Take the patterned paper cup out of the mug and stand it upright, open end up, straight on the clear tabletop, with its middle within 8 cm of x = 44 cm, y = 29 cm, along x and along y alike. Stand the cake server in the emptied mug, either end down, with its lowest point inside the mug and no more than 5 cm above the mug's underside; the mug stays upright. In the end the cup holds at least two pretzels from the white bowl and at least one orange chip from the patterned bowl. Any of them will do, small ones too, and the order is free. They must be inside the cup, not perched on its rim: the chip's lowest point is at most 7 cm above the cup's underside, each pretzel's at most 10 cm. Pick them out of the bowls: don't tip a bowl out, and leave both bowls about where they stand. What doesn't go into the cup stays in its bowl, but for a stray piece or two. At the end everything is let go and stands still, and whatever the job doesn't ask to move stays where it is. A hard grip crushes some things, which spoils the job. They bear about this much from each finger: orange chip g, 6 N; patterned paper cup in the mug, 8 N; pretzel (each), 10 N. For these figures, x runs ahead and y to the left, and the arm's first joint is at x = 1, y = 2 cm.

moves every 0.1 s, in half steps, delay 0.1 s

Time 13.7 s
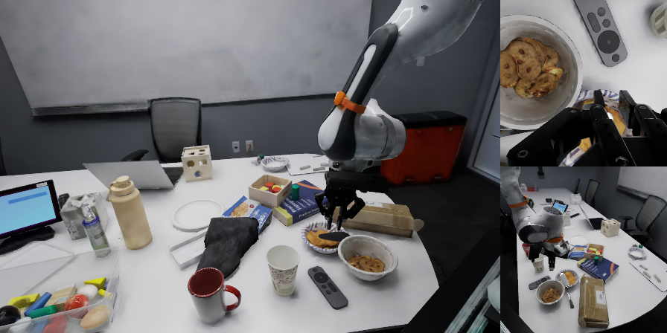C523 R551618402483598489405487530022e596460358

R614506511483586512500
R610514513484584516500
R608522518486582520500
R602532520488580525500
R598542521486578528500
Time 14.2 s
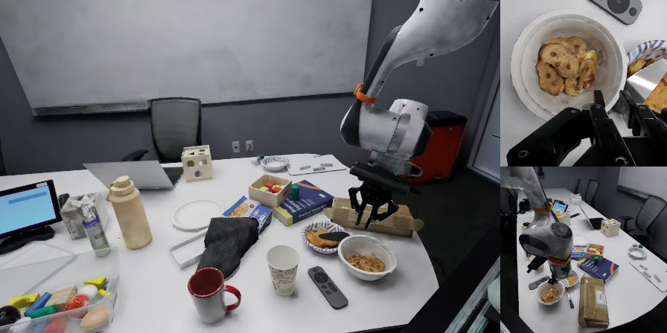C523 R571621406470595494433484572022e600460362

R593548525488578532500
R591552530490578533500
R585554536492578532500
R584554541492578532500
R568546538495566527500
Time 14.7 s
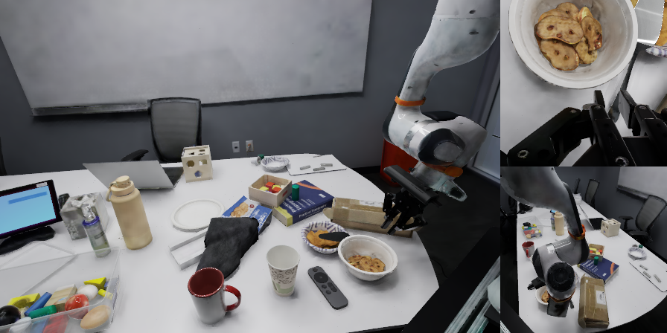C523 R590630409454589507479482596022e607464373

R554538534495552523500
R526524525499532515500
R505512520499518511500
R492502513501510508500
R487496513502506506500
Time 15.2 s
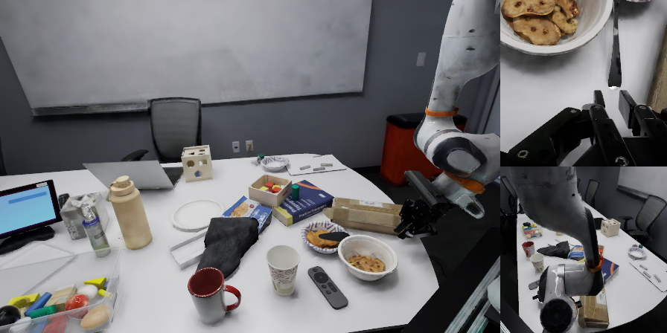C523 R598636412450585515501483599022e612469382

R489494510502504506500
R490494508502504506500
R491494505
R495496504
hold
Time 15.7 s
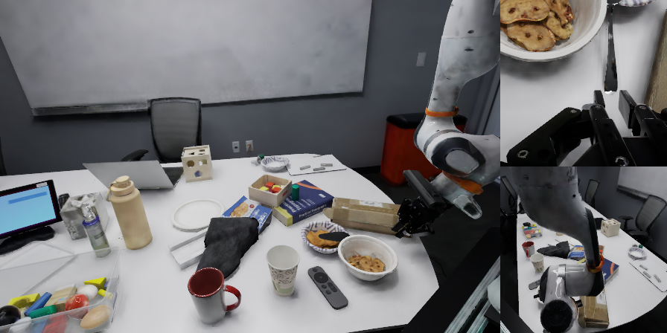C523 R597635413448584517503482598022e612469382

hold
hold
hold
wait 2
R481508507
R460518514
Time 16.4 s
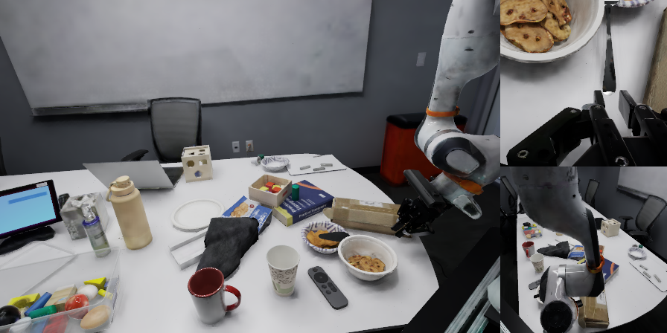C523 R597635414448584517504482598022e611470383

R440532521
R426546524
R434552518
R451554513497496497500
R471554508496496495500
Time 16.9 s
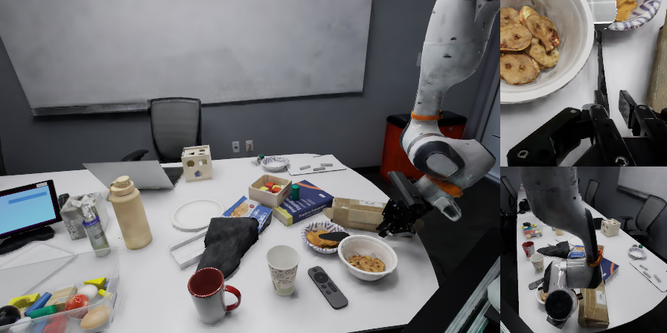C523 R585639418447583518505482598022e606473386

R484554508498496494500
R487550506
R487550505
R490538501
R493528498
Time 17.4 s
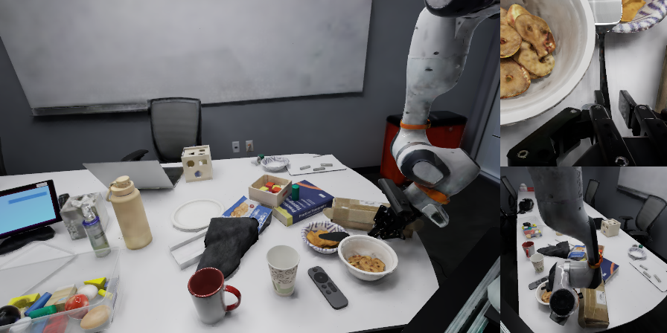C523 R582645420447583518504482598022e602479391

R497520497
R499514496
R499510496
R501510496
R501508497
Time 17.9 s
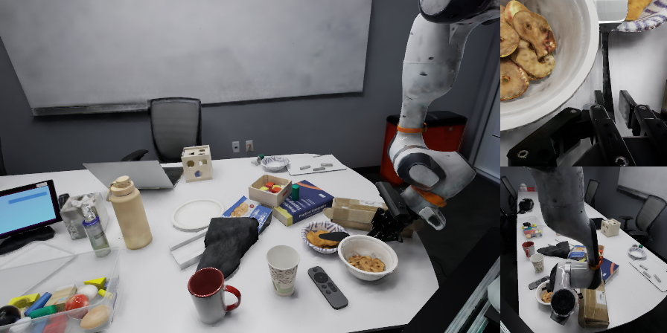C523 R581647419448584517503482598022e601481393

R504504499
R504502501
R504500501
hold
hold
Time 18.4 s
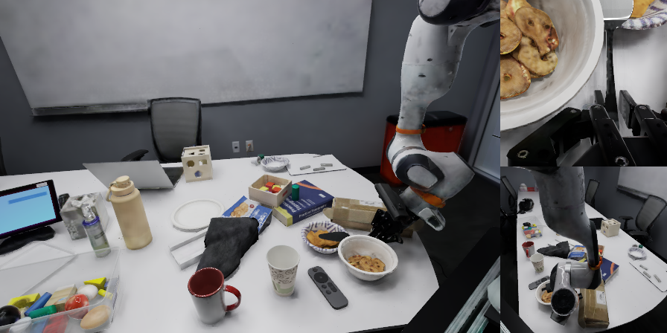C523 R581648419449584516503482598022e602481393

hold
hold
hold
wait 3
R500498500500500500478
R500498500500500500478
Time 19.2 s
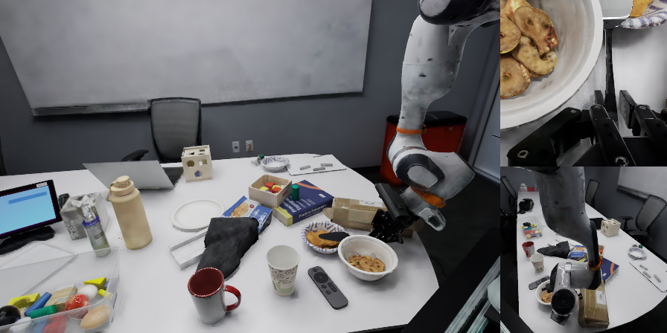C523 R581648419449584516503482598019e602481393

R500498500500500500481
R500498500500500500487
R500498500500500500487
R500498500500500500487
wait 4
R498490507500510500490
R498482513500520500490
R498460513500520500490
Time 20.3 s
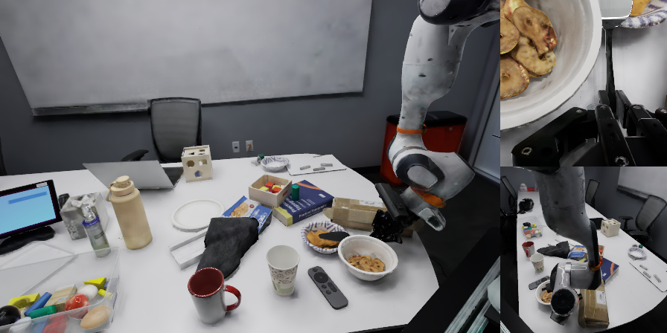C523 R582648420449584518506482598013e602480392

R497436510500514500490
R492408503498508501490
R489386499498504501490
R473370490495494493490
R462360481491486486490
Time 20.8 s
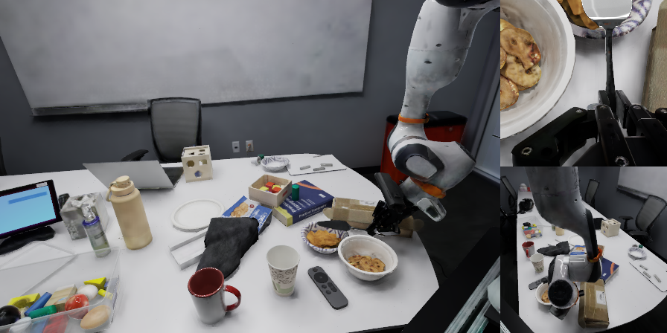C523 R581637423452585521511483598013e603472383

R440350474488476477490
R424344469485470469490
R414344464488466464490
R408344460488466460490e533432313
R399350452493462454490e540446323
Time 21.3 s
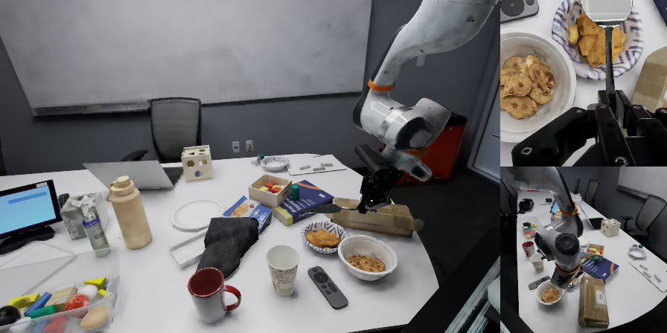C523 R569614421463593506493490599013e603459361

R386350446495458449490e541458338
R365356439503452442490e531470356
R344360429512446437490e517480378
R333372427521442431490e500488407
R325384434532442432490e484496442
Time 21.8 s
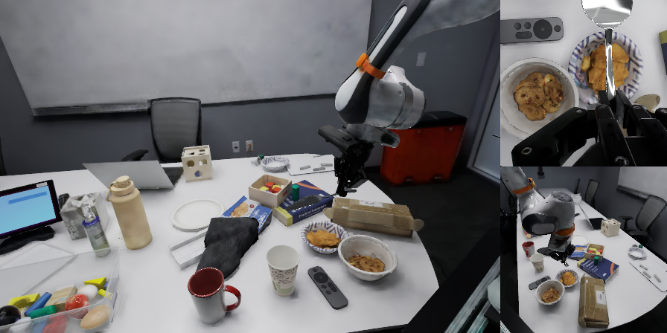C523 R548596414482598499467495594013e605455344

R324396442537442434490e468504479
R326410454538444438490
R334422466536450445490
R345440481530454452490
R349460491527456457490
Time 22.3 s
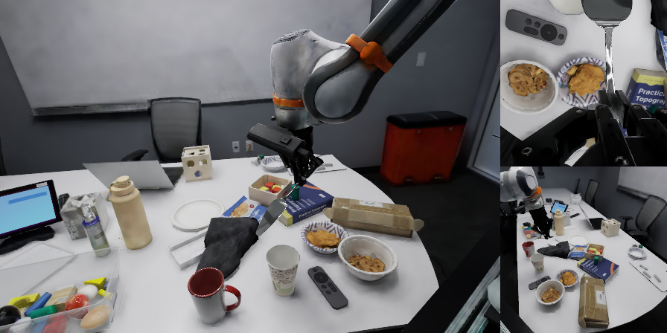C523 R516578401513596524432492572013e599456340

R345476492526456459490
R340494490528456465490
R338506484529456469490
R337520482533456472490
R338530480534456476490
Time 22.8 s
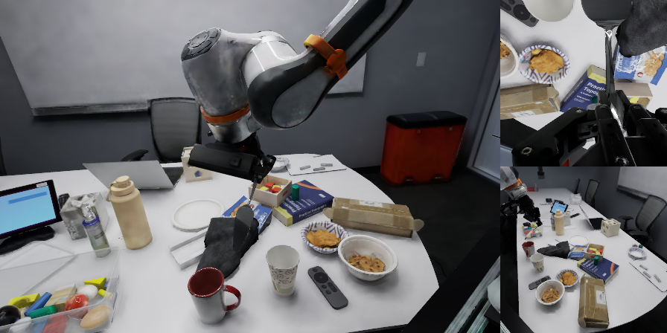C523 R486573393519584550409497541013e581465352

R347536481533458480490
R355540484534460482490
R385534497529470486490
R412526507523478488490
R446514521516488490490
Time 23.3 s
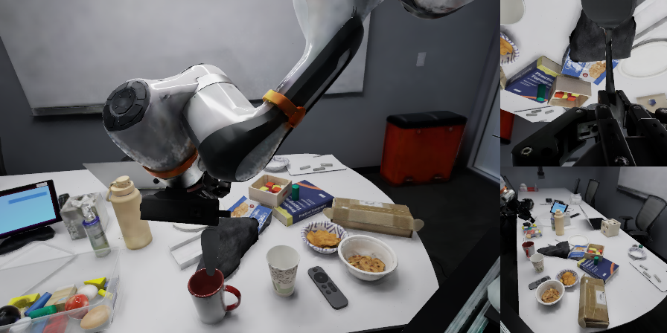C523 R464579384511575566402498519013e566476355

R471504531513494494490
R487498536511500494490
R495496535511500494490
R498496530509500495490
R499498528509500495490
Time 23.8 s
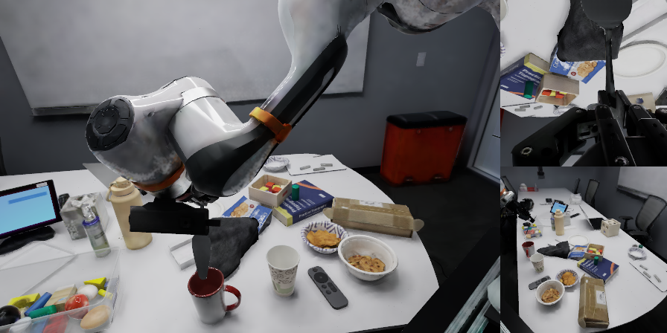C523 R461579386510573568401499516013e562480355

R499500522507500495490
R498502513
R498502505
hold
hold
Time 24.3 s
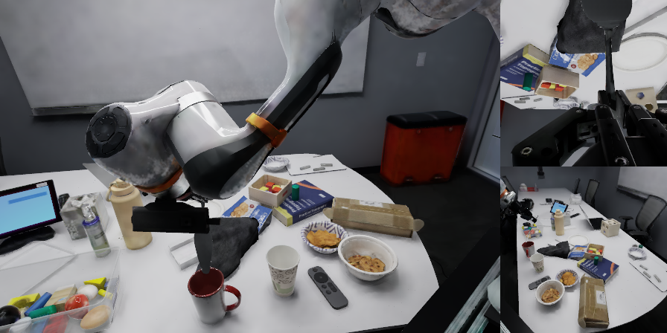C523 R461580388512571570401500516013e560481355

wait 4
R502518499
R502538495
R502564493
R499584490
R497596486
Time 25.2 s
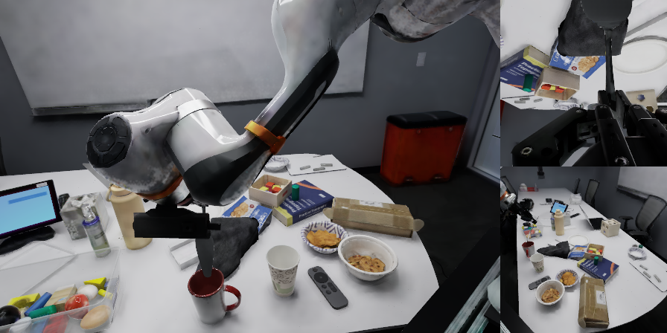C523 R461585388513570570401502516013e558484356

R492600484
R490598484498502507490
R487596486498502507490
R485580488496502508490
R483568489496502508490
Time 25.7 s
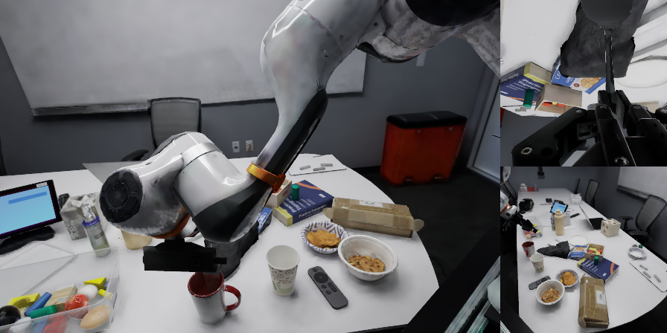C523 R462602386514569571401503516013e553490356

R484552491496500508490
R485542493496500508490
R487538492498500507490
R489536491498502507490
R489528491498502507490
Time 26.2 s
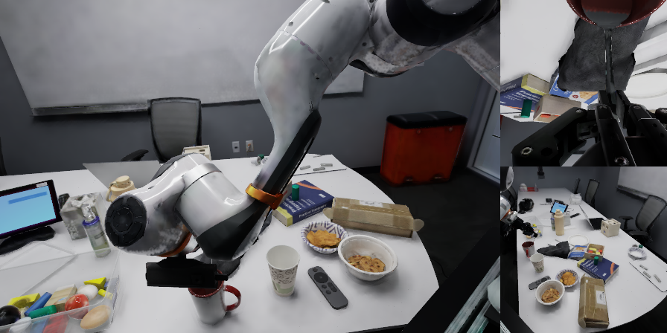C523 R462609385514569571401503516013e550495357

R489522491496502508490
R490512495496502508527
R490506497496500508527
R490506497496500508526
R492508496496500508517
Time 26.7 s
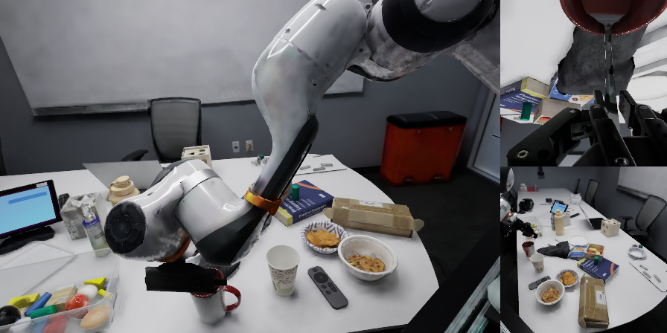C523 R461610385514569571401503516031e550496356

R494508496496500508508
R494508496498500505500
R494508496498500505500
R497508497
R499506496
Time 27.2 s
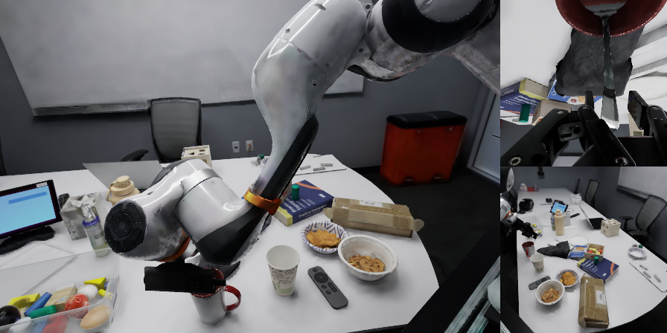C523 R460610384512570570401502516040e550496356

R501504497
R503504497
R504502499
hold
hold
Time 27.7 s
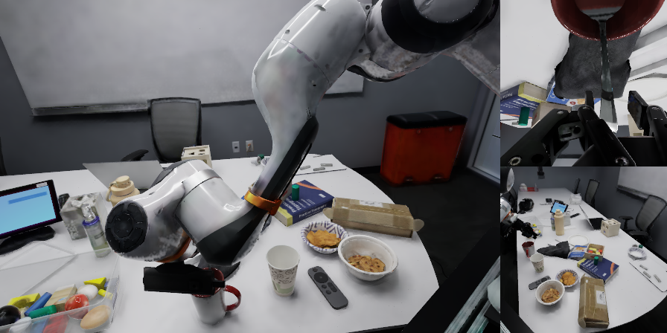C523 R460611384512571570401501516040e550496356

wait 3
R498480488
R495462474
R496438457
R496416444
R527408457492490496500
R561410475483478493500
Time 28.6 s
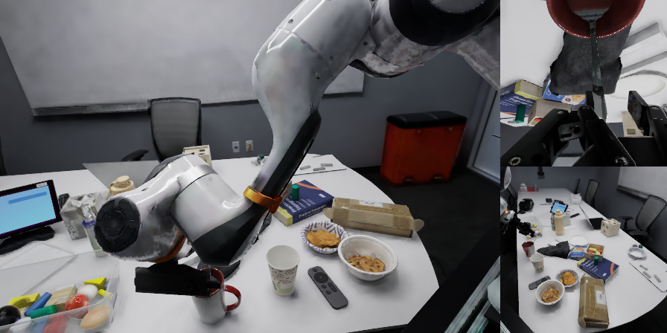C523 R457604378508571570401498513040e553491356

R605426515475460488500
R635442547466448486500
R659454568463440485500
R673458572463438485500
R675464565467436484500
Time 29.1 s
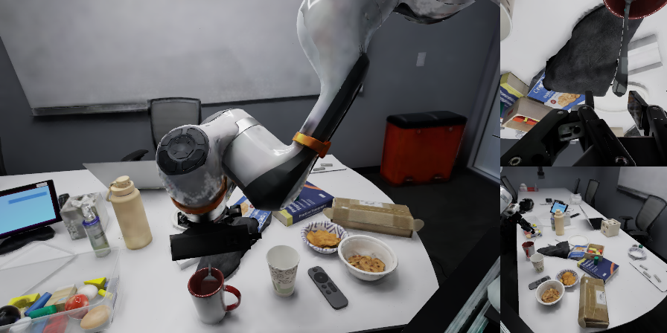C523 R472596386491584554402502482040e572473359

R669468556471434484500
R657482550473434484500
R643492546477436483500
R600494531485454488500
R586506529489456487500
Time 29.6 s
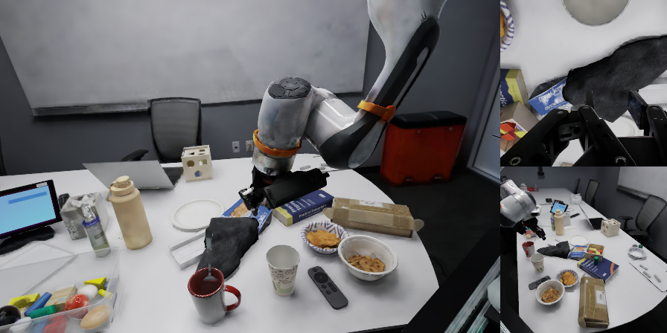C523 R500596398483593531417503445040e593461358

R580518529489452487500
R585534536488448483500
R590548545488446483500
R586560547488446483500
R576572542486446484500e513526574
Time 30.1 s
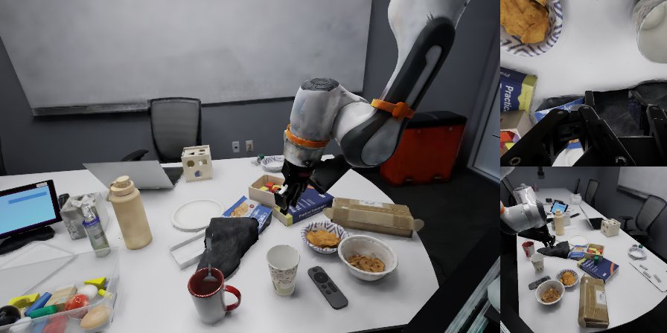C523 R518603405486597521437508423040e599460361

R566578539487448486500e510536585
R562582540487448486500
R563584542487448486500
R564584550488448485500
R562584557490448484500
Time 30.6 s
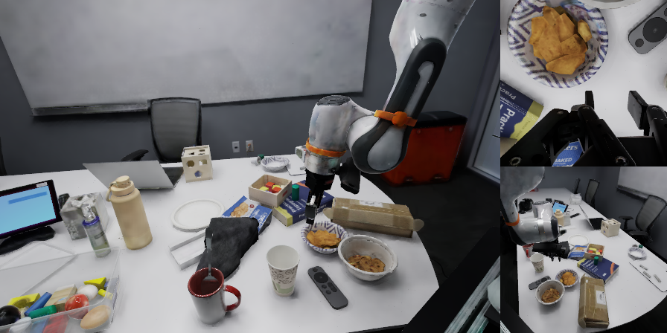C523 R535618411493599509465506407040e602466374

R563584561492448482500
R548572553493456486500
R533558548494466487500
R512536536497478492500
R499518528498486494500
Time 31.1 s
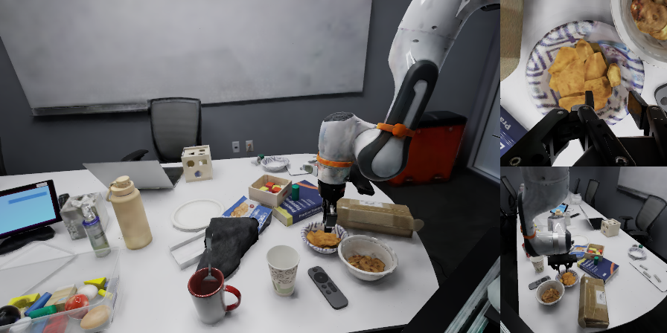C523 R546631417499600503488503401040e605473386

R493506523501490496500
R493500522501492497500
R493498522503494497500
R492498520501496497500
R493498515
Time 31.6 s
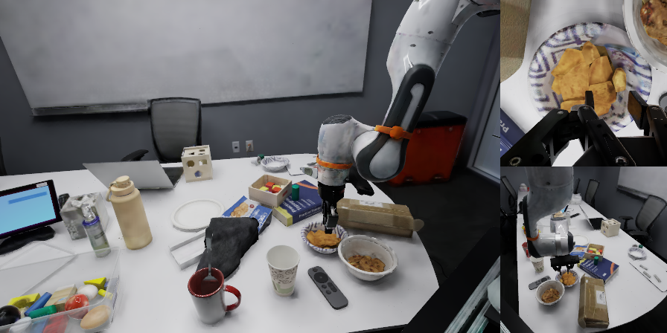C523 R546631419500600503491503400040e605475388

R493500509
R494500502
hold
hold
hold
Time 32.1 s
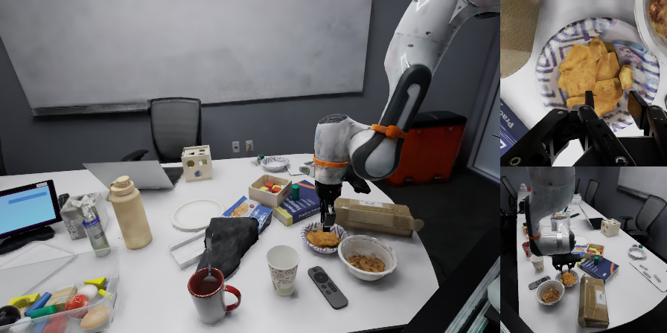C523 R545631420500600503492503400040e605476389

hold
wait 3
R507518495500498500500
R513534495
R519554493
R521568493502498499500
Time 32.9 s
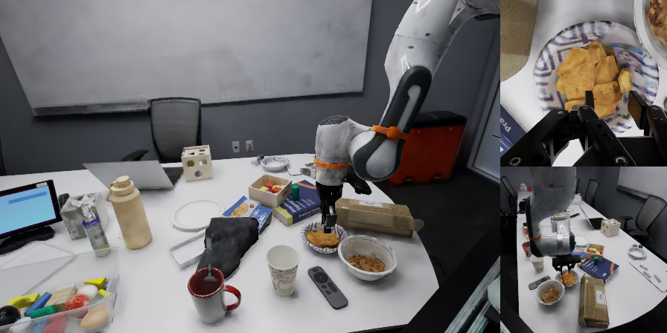C523 R548634419501600503493503400040e605477390

R509562495
R499550498
R491536503
R489528506504500505500
R490524508504500505500
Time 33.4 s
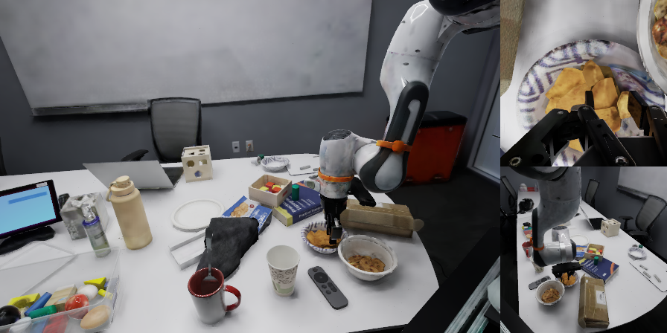C523 R550643418502600502494502400040e602482394

R491524505
R491526505
R493526505
R492520503
R492514503
